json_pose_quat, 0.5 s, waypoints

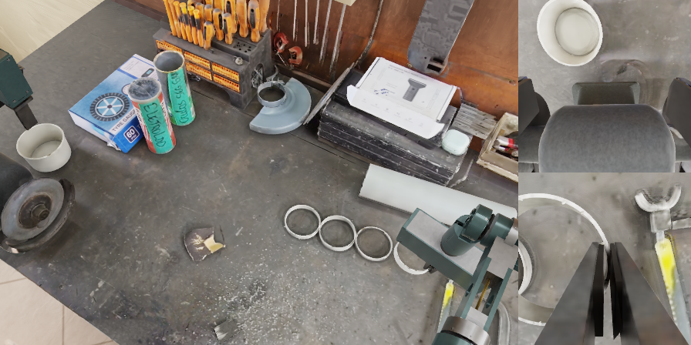R 642 -370 53, 24 -4 -97, -17 -99 0, 3. L 422 423 217, -2 1 -100, 0 -100 -1, 80. Camera 214 -255 813, 47 30 -83, 53 -84 0
{"right": {"position": [0.642, -0.370, 0.053], "rotation": [0.011, 0.989, -0.084, 0.122], "gripper": 0.003}, "left": {"position": [0.422, 0.423, 0.217], "rotation": [0.006, -1.000, 0.002, 0.011], "gripper": 0.080}}

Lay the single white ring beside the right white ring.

{"right": {"position": [0.661, -0.373, 0.016], "rotation": [0.011, 0.989, -0.083, 0.121], "gripper": 0.000}, "left": {"rotation": [0.006, -1.000, 0.002, 0.012]}}
